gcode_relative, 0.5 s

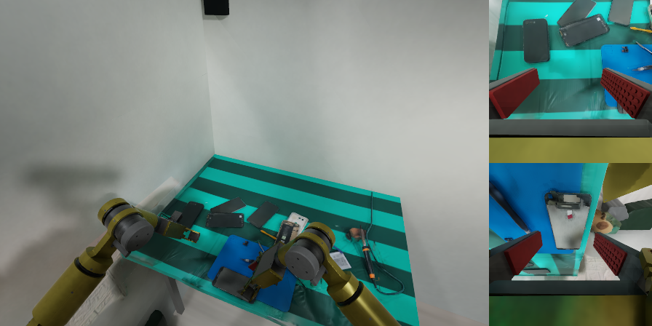R 435 -4 60, 20 44 -88, -91 41 0, 76. L 575 201 109, 50 -23 -84, -41 -91 1, 83. Base. Camera 57 0 776, 81 0 -58, 0 -100 0

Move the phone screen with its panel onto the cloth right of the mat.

T1 G91 G1 X27.8 Y53.6 Z-28.0 A-0.8 B-0.2 C0.0 S77.2
M100 (base) 0.3 0.2 0.1
